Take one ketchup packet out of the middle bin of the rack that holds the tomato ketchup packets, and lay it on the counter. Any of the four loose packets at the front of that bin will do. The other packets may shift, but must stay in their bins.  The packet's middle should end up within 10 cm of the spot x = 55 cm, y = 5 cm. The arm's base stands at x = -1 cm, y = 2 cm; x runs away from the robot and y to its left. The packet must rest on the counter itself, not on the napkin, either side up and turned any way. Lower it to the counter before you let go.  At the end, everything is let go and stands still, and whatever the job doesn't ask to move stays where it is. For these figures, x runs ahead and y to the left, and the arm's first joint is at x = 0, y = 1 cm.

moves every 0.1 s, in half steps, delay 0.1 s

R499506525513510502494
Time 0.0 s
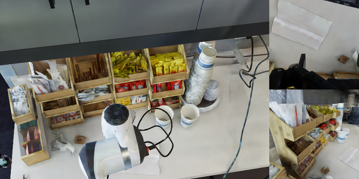C557 R479761359495599515406500466088e518700234

R495512548525518503494
R495520568537528503489
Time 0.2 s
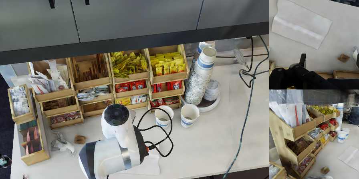C557 R478761361494598517406500467084e518700234

R500524575541532502494
R507526578545534500489
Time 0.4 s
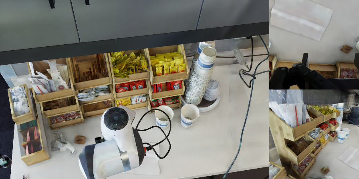C557 R476763366494596526404501473078e517700234

R511524577545536500494
R511522579547536499489
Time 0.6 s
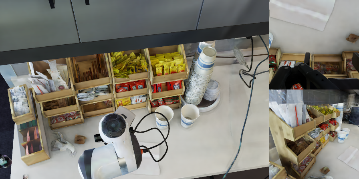C557 R476765372495593536402502481072e514700234

R511520579547536499494
R512522583545536500490
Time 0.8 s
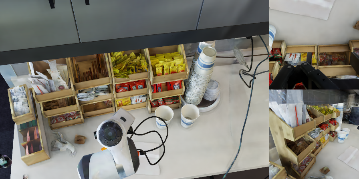C557 R476766378498588547401503490066e510700233

R512522585545534502495
R512524587543534502490
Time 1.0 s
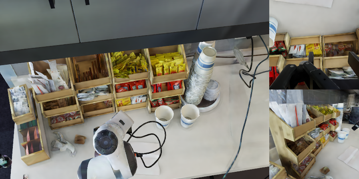C557 R476768384502582557400503499061e505700234

R511524590543534502495
R511524592543534502491
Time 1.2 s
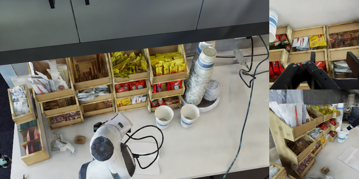C557 R476769388505577564400502505057e500699236

R510524594543534502495
R512524593544534504490
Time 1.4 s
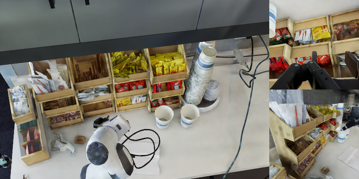C557 R476771396511567573401500516051e487699241

R512522595544534504494
R514516597545534502491
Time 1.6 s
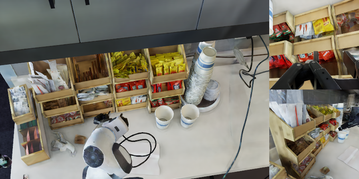C557 R476774403516560578403496523046e475701247

R515510599545536500500
R516504595544534498492
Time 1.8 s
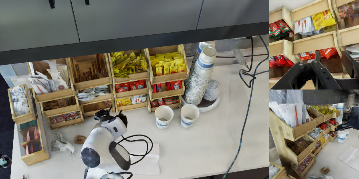C557 R477776408519555581404492528042e465704253

R516500584542532496495
R514498573538528495500
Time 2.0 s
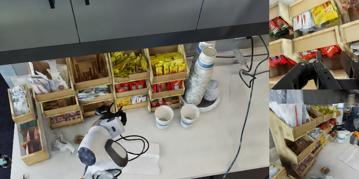C557 R478778416527546585408487536036e451714260

R510492553529520494500
R507490546525516493500
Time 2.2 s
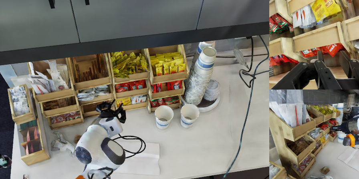C557 R479780420533540586410484541034e443722264

R504488540524512496500
R504490540520512496500
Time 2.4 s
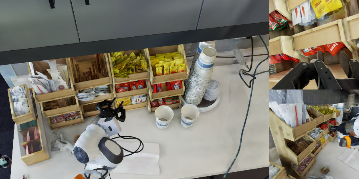C557 R479780422536535586412483544034e438729265

R505494538518510497500
R505496536516510497500
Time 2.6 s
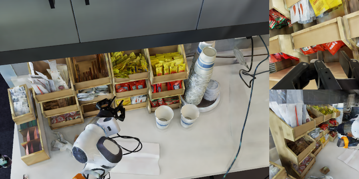C557 R479779424538532587413481545034e436733266

R507498535516510499500
R504498534516510499500
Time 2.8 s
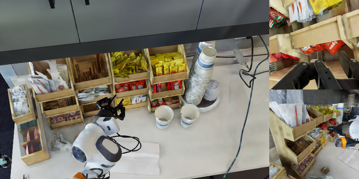C557 R479780426539530587413480546034e434736268

R504498532514510497500
R503498526512508498500
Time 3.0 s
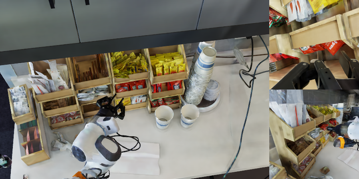C557 R480780427540528587414478546034e432740269

R504496520507506497500
R503496516506504499500
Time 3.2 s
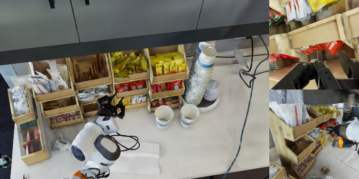C557 R480780428541526587414478547034e431742269

R505496513504504499500
R502498512
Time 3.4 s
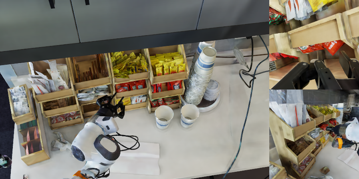C557 R480780429542525587414478547034e431743270

R502498512
R502498512
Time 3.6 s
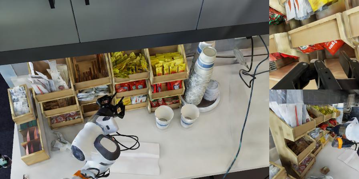C557 R480780429542525587415478547034e431744270

R502500510
R501500506
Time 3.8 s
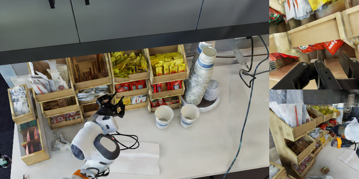C557 R480780430542524587415477548034e431744271

hold
hold
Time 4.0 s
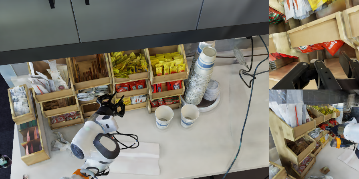C557 R480780431543524587415477548034e430745271

hold
hold
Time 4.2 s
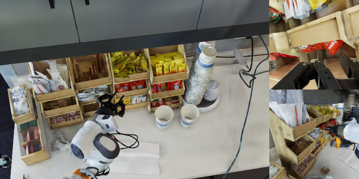C557 R480780431543523587415477548034e430746271

hold
hold
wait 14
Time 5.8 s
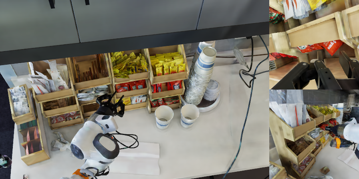C557 R480780431543523587415477548034e430746271

R502498512496506503500
R499494527493510507500
R495494529493510507500
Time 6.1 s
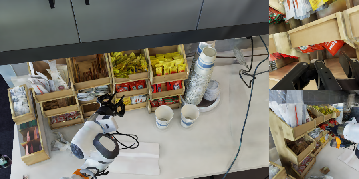C557 R481780430544524586416477549034e430745271

R493494540493508507500
R498498543493506505500
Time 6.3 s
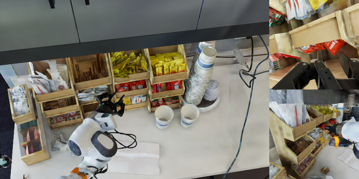C557 R480779431546526585418476552034e431744271

R505502546494504503500
R509504545494502501500
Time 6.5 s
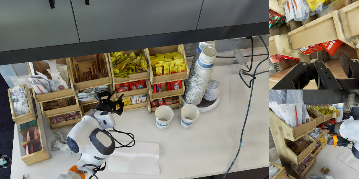C557 R480779433547528583420475554034e431742273

R510506541
R509510539496500499500
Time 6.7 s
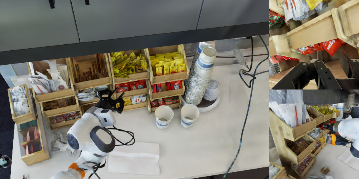C557 R481779435548529583421474555034e431741275

R504512532495500497500
R504514532495498497500
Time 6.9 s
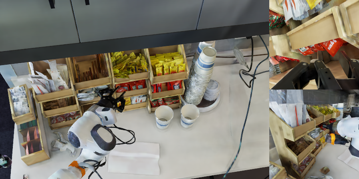C557 R482779436548530582421473556034e432741276

R504514532495498497500
R504512530495498497500
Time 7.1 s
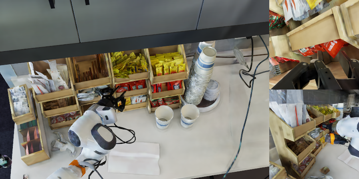C557 R482779437549530582422473556034e432741277

R501510526495498497500
R499508525495496497500
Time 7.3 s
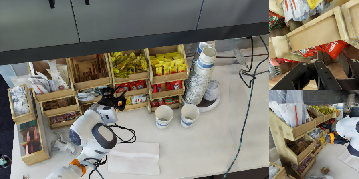C557 R483780437549530582422473557034e432741278

R496508521495496495466
R496508521495496495466
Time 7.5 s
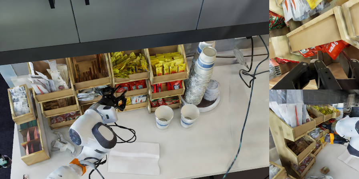C557 R483780438549530582422473557033e432741279

R496508521497496494469
R499508518497498496478
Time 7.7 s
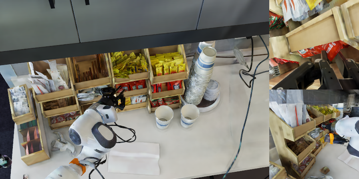C557 R482780438549530582422474556016e432741279

R506512511497500496488
R505512507498498498491
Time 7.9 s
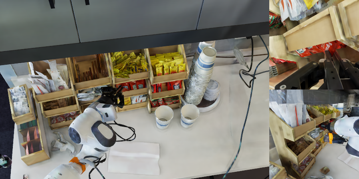C557 R482779439549530582421474556009e432741280

R505512505498500498491
R505512505498500498492
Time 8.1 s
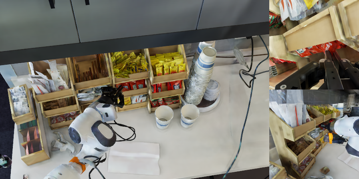C557 R482779440549530582421475556008e432741280

R505512505
R505512505
R505512505
R505512505
R505512505
R505512505
R505512505
R505512505
R505512505
R505512505
R505512505
R505512505
R500500502503492495492
R494486499511486492492
R491472483519478494492
R488458470526474495492
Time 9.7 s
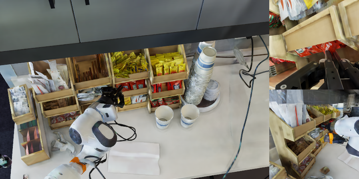C557 R482779440547529584420474554007e432741280

R494454446527476511493
R502454424523482526493
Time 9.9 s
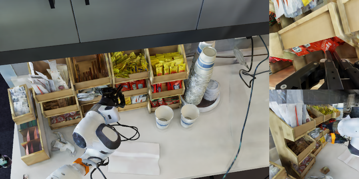C557 R482778439543526587417473549007e432741280

R504468416516494542494
R506484413508504551495
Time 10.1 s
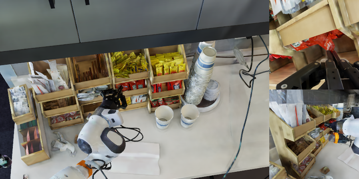C557 R482774435537522590416466542005e432739278

R505502422499510557495
R507518427495516560500
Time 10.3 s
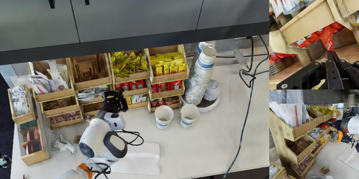C557 R483773431535524591421456542004e435734275

R510528435491520561496
R509534439489522561496
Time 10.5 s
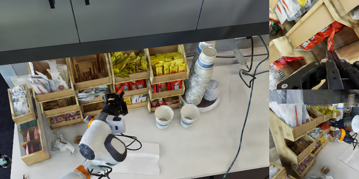C557 R484773427535530589429447546003e438728271

R508538444489524559497
R508542446491524559497
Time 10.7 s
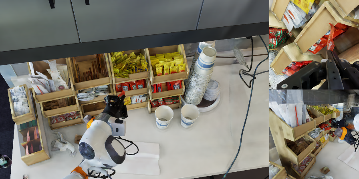C557 R484776424535537586439440551003e442723268

R507548450491526559497
R507556452491526559497
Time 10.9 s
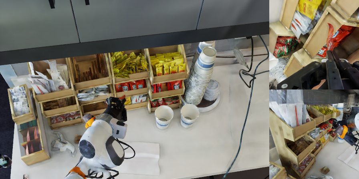C557 R485779421535544583450434556003e445718267

R508564454490526557497
R506570456490526557497
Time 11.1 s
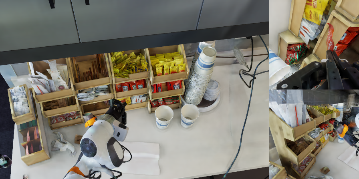C557 R486783419534551579463430561003e449714267

R504574458492526554497
R501572463493524550497
